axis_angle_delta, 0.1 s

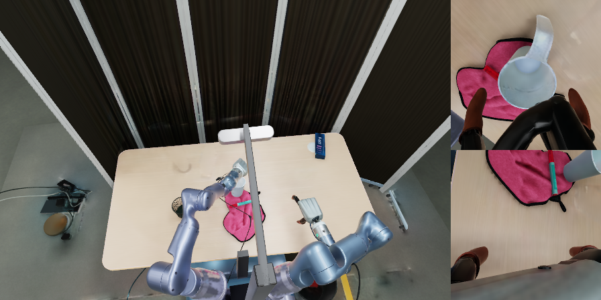R 311 -285 183, 28 44 -86, 93 9 35, 94, tips -9 77 137, -12 157 142, -21 86 87, -36 86 75, -51 88 65. L 526 -34 141, -23 4 -97, 73 -66 -20, 94, tips 33 70 133, 46 151 137, 39 78 83, 51 81 67, 66 79 55. Camera -162 50 1397, 57 -2 -82, -7 -100 -3

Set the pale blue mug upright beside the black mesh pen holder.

right rotation: -0.76 0.13 0.64 0.1; gripper: 9.9; thumb: 0.0 0.1 -0.1; index: 0.0 0.0 0.0
left position: -0.3 0.1 -1.2; rotation: 0.01 0.15 0.99 0.1; gripper: 9.9; thumb: 0.0 0.1 0.0; index: 0.0 -0.1 0.0
